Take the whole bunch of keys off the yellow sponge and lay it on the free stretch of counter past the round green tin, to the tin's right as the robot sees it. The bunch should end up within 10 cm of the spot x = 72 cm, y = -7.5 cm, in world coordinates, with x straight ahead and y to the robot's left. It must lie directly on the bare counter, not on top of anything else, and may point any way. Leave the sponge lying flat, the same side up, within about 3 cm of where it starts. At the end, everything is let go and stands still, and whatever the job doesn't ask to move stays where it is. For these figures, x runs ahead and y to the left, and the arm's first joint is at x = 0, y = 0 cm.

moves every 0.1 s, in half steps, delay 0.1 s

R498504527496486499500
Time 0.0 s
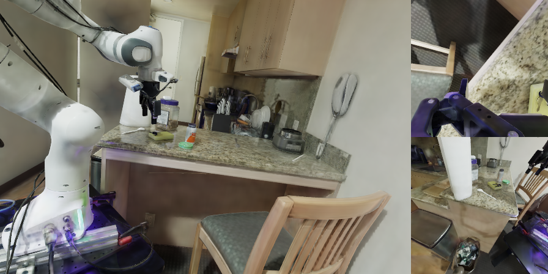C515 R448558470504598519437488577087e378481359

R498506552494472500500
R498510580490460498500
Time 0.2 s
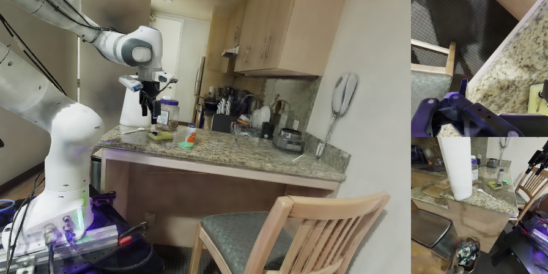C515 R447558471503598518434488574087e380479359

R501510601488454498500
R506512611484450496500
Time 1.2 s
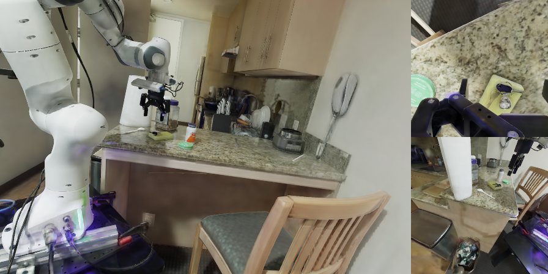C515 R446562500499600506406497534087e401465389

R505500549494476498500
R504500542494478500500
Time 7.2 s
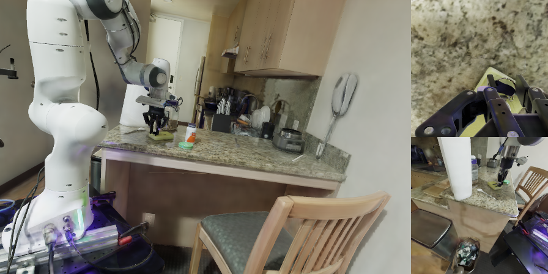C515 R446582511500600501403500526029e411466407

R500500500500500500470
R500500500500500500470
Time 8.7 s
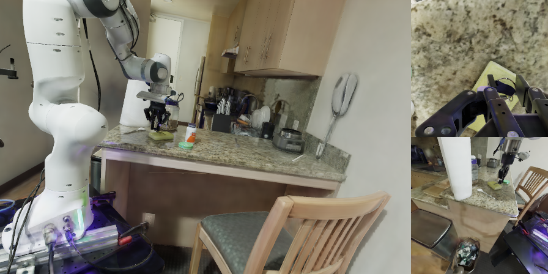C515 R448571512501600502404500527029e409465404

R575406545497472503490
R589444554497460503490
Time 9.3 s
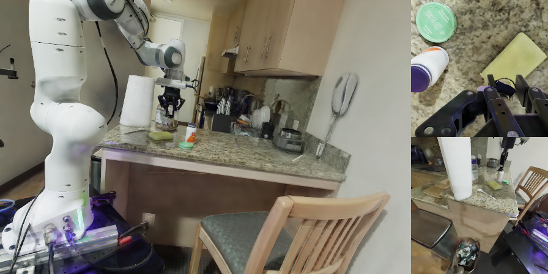C515 R464558520502600503400502503029e415466410

R578506561494460504490
R581504562494458504490
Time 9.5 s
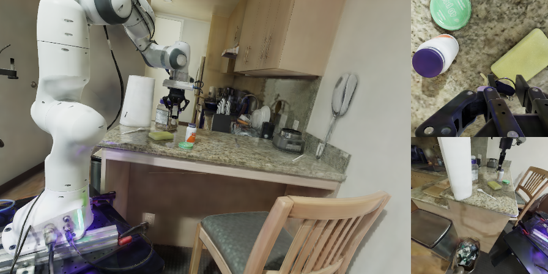C515 R470559523501600503400502493029e418467415

R585504564494456504490
R580504562496460505490
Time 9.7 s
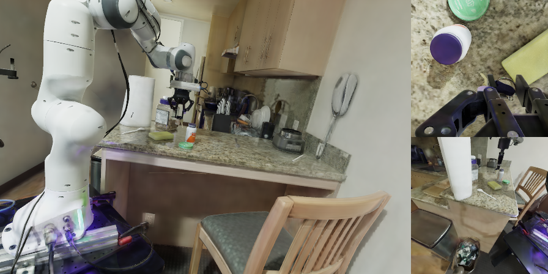C515 R475559526501600502401501483029e421469419

R585508559497458503490
R591510555497456503490
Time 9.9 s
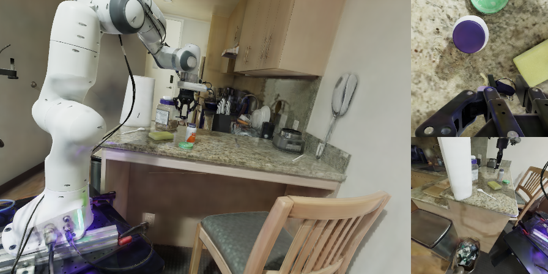C515 R481559529501600502403501474029e425471423

R584512548497458503490
R589516542497458503490
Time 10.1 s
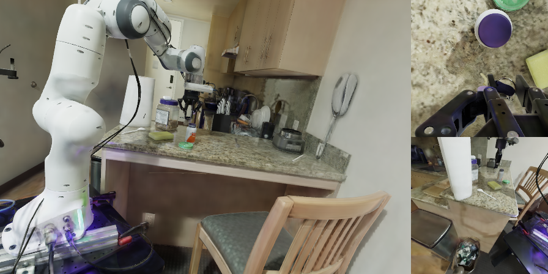C515 R487559532501600502406501465029e428473426

R593520537497456503490
R589520531497460503490
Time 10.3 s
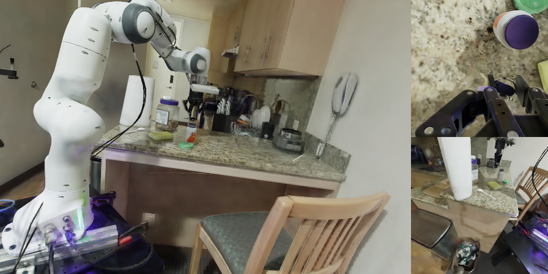C515 R493560533500600502410501456029e431475429

R592524523497458503490
R594528516497456503490
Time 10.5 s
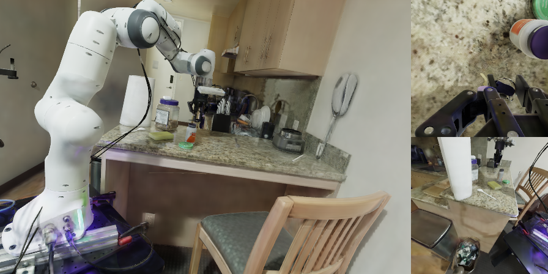C515 R499561534500600502415501448029e435478432

R585526512497458503490
R588528509497458503490
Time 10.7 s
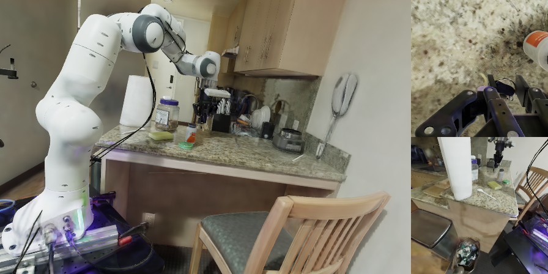C515 R506563534500600502420501440029e438480434

R590530506497456501490
R583530507497458501490
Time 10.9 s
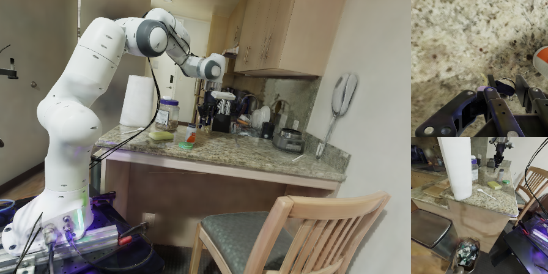C515 R512564533500600501426501432029e441482435

R585534502497458501490
R584536497497456503490
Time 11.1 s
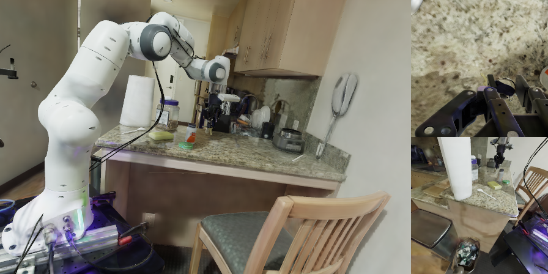C515 R518566532500600501433501426029e444485436

R578534497499458504490
R575538487499466504490
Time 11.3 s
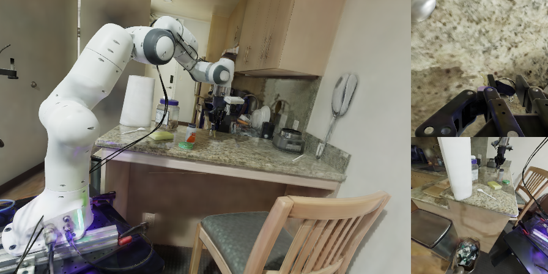C515 R524568530500600500441500419029e447487437

R572542478499474504490
R558538481499482502490
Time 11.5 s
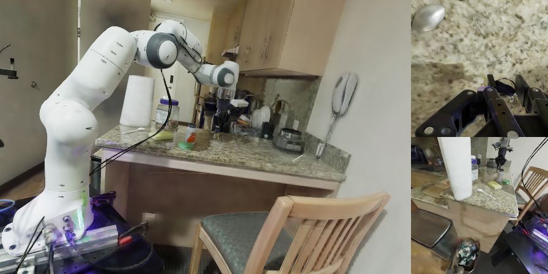C515 R529571527500600500446500416029e450489437

R553540473499488502490
R550542469501490503490
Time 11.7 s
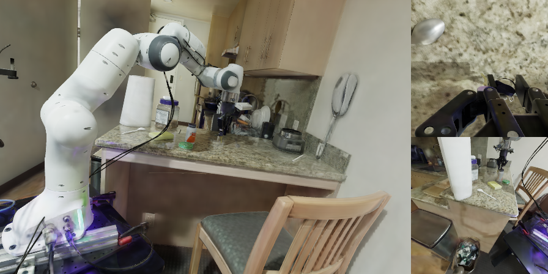C515 R533573523499600499447499415029e452490437

R537536480502492501490
R534540483503494499490
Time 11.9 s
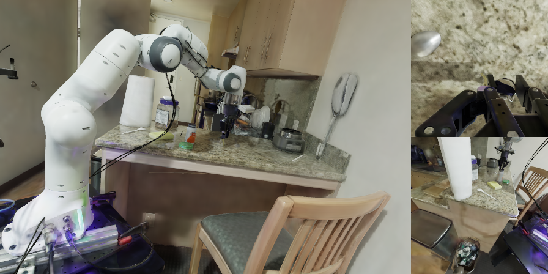C515 R537575520498600499448498415029e454491436

R528544487503494499490
R524548488503494499490
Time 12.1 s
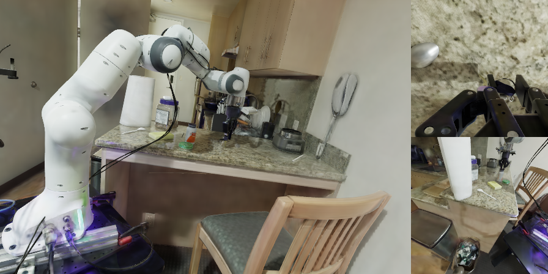C515 R539576518499600499448499415029e454491435

R520552486502494501490
R519546490502494501490
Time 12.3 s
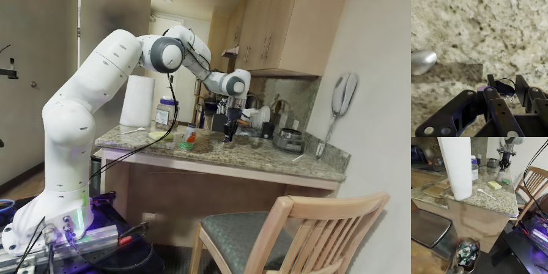C515 R541578516499600499448499414029e455491435

R515544493502494501490
R511548493
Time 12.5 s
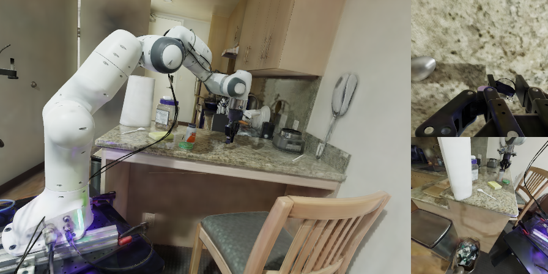C515 R542578515499600500448500414029e456491434

R506550496
R507548498
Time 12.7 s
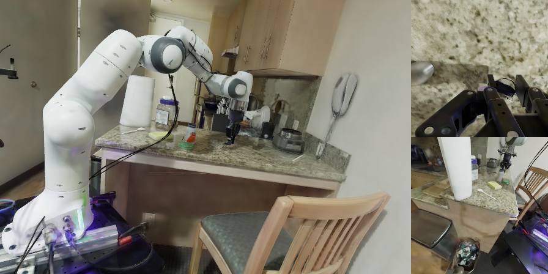C515 R542581514499600499448499414029e456491434

R510538502
R512528502
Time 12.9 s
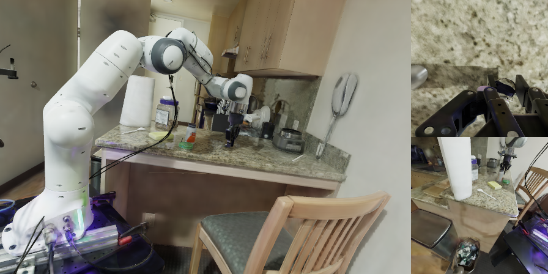C515 R543583513498600499448498414029e456492434

R509522505
R508518507
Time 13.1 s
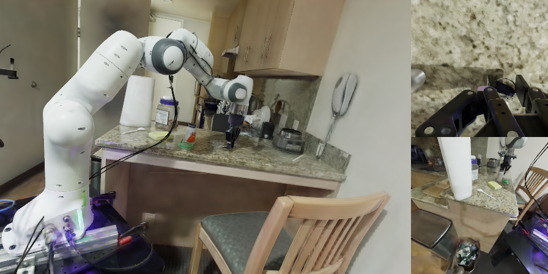C515 R543584512498600499448498414029e457492434

R507516509
R505516510
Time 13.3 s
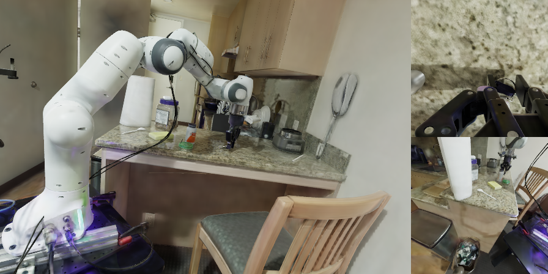C515 R543584512498600499449498414029e457492434

R505516510
R505516510
R505514510
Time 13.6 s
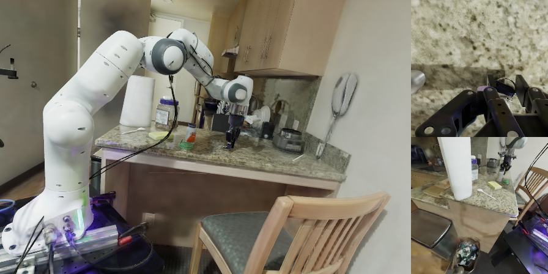C515 R544584513499600499449499414029e457492434

R504510508
R499506508
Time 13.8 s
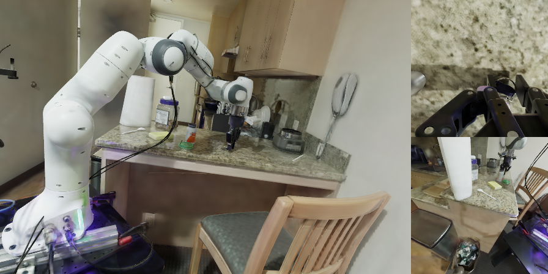C515 R544586513499600500450499413029e457493434

R497500507
R497498507
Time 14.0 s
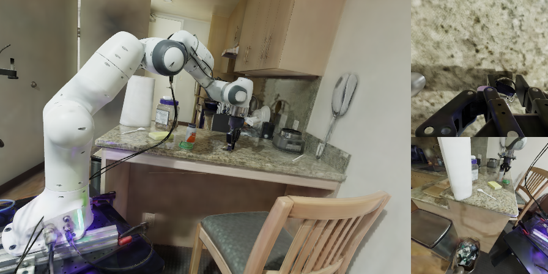C515 R544586513499600500451499413029e457493434

R498498506
hold
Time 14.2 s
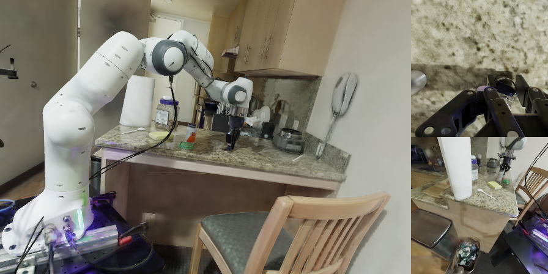C515 R544586514499600500451500413029e457493434

hold
hold
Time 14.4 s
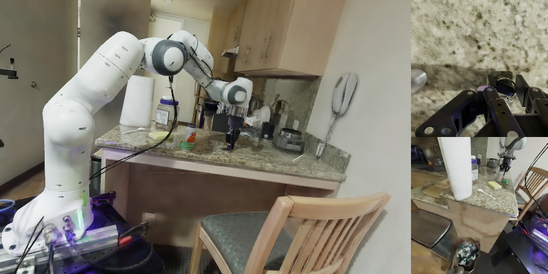C515 R544586514499600500450500413029e457493435

hold
hold
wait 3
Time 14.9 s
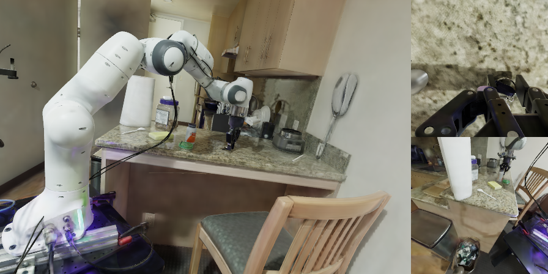C515 R544586514499600500450500413029e457493435

hold
hold
R499500497498500499521
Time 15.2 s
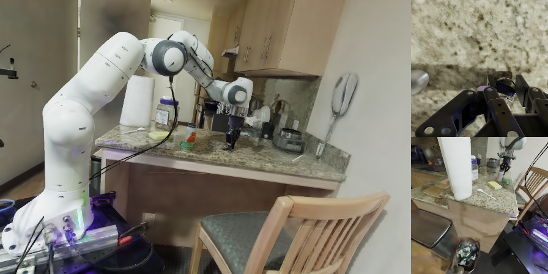C515 R544586514499600500450500413029e457493435

R499500497498500499521
R499500497498500499521
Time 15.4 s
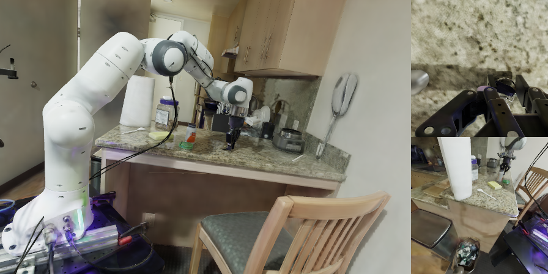C515 R544586514499600500450500413036e457493435

R499500497498500499513
hold
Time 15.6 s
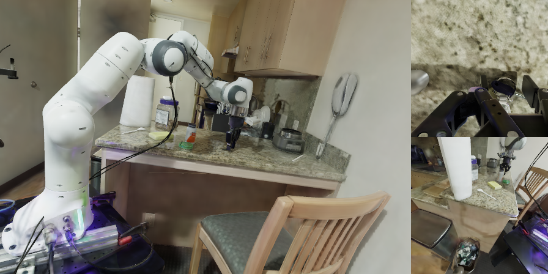C515 R544586514499600500450500413050e457493435

hold
hold
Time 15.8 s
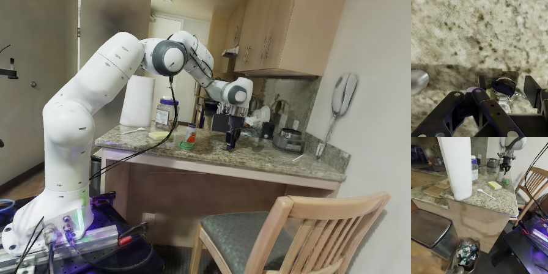C515 R544586514499600500451500413050e457493435

hold
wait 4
R499474497500502500506
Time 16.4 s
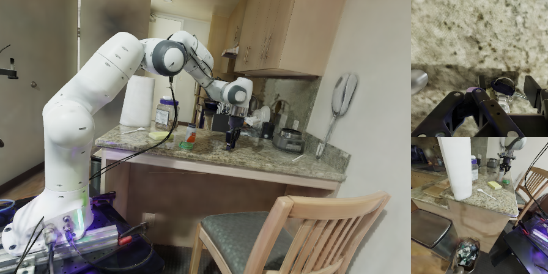C515 R544586514499600500451499413050e457493435

R499448497500502500506
R498416499500502500512
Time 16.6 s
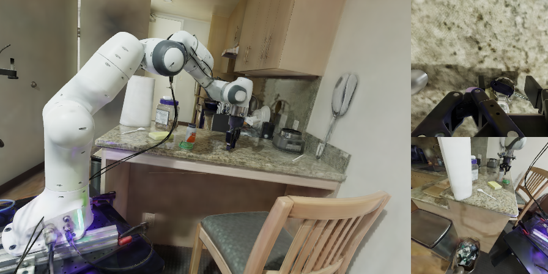C515 R544584514499600500451499413056e457493435

R498394499500502500508
R496394499502500501511
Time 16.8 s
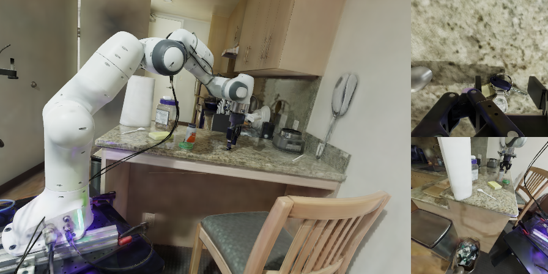C515 R544578514499600499451499413064e456492434

R496404499502500501505
R496438500
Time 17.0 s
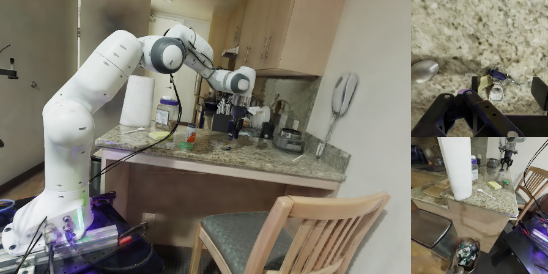C515 R544570513499600499451499413070e456491434

R495468502
R495490502
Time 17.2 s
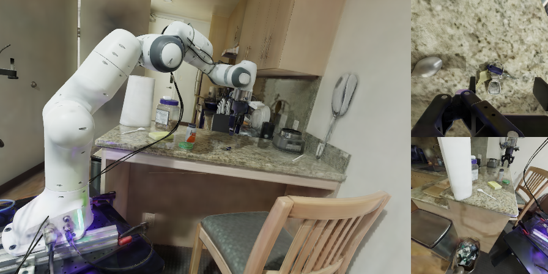C515 R545566513499600499450499413070e455491433

R495500502
R495500502
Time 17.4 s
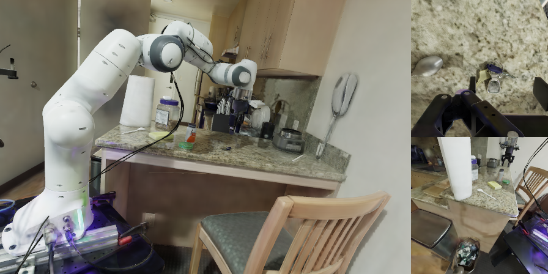C515 R544566513499600499450499413070e455490433

R495500502
R495500502
R497500503
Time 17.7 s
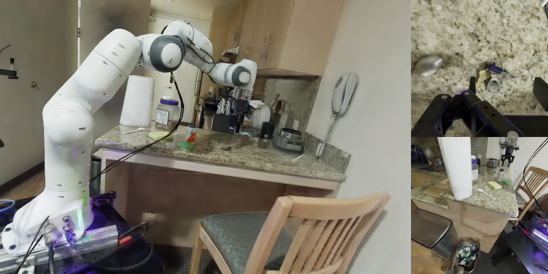C515 R544566513499600499451499413070e455490433

hold
hold
